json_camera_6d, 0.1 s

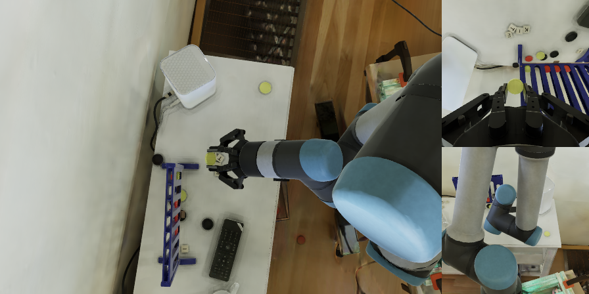R -14 28 904, -71 2 70, -3 100 -6, 29. Camera 1088, 0 -7 -100
{"arm": {"position": [-0.014, 0.028, 0.904], "rotation": [0.703, 0.064, 0.708, -0.034, 0.998, -0.057], "gripper": 0.029}}

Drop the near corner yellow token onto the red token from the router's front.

{"arm": {"position": [-0.041, 0.092, 0.837], "rotation": [0.443, 0.077, 0.893, -0.034, 0.997, -0.069], "gripper": 0.000}}
